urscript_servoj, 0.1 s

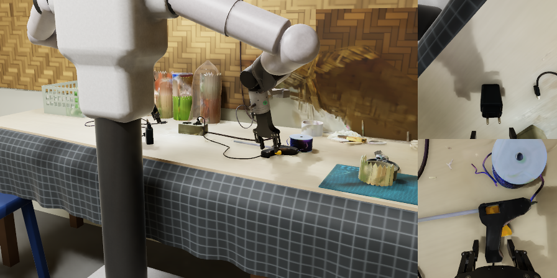R joints -4 69 -28 -115 114 27 -59, 337 -337 32, 30 -10 -95, -30 -95 0, 47. L joints -60 53 88 -123 78 -53 -41, 308 83 95, 22 -28 -94, 74 67 -2, 56. Camera -920 -738 408, 87 43 -26, 44 -90 0
servoj([-0.0615, 1.2114, -0.4908, -2.0138, 1.9824, 0.4685, -1.0342]) # right
rq_move(86) # right
servoj([-1.0548, 0.9291, 1.5409, -2.1474, 1.3601, -0.9269, -0.7104]) # left
rq_move(54) # left

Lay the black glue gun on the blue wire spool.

servoj([-0.0634, 1.1803, -0.5119, -1.9803, 1.9419, 0.4651, -1.0110]) # right
rq_move(82) # right
